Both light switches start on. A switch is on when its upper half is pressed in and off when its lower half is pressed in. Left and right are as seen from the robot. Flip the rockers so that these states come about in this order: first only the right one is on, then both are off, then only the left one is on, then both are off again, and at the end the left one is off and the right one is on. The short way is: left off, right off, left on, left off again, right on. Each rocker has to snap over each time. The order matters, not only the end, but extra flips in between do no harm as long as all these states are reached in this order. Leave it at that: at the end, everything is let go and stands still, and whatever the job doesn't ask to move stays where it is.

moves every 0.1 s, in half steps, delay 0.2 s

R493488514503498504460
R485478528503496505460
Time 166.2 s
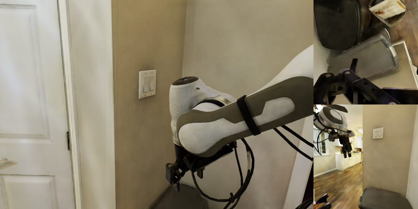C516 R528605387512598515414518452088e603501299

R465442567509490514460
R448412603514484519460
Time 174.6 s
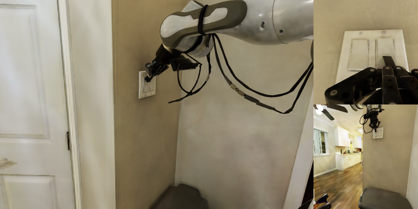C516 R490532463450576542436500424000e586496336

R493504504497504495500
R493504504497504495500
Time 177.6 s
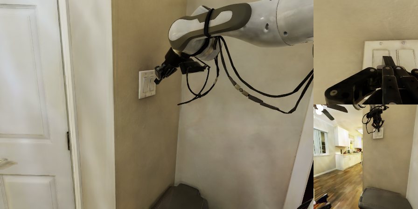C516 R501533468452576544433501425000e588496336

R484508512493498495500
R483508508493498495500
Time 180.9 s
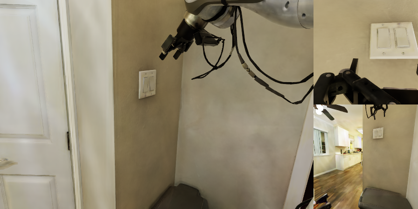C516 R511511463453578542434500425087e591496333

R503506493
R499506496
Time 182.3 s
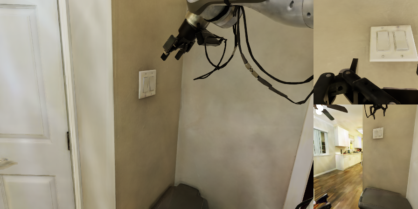C516 R512511462453578542434500425087e592496331

hold
hold
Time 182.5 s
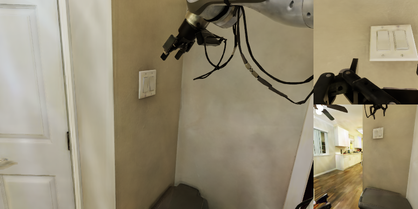C516 R512511462453578542434500425087e592496331

hold
hold
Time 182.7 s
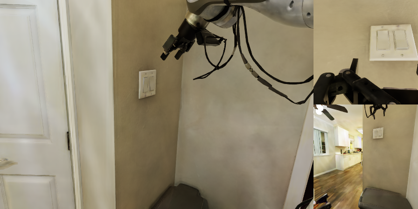C516 R512511462453578542434500425087e592496331

done
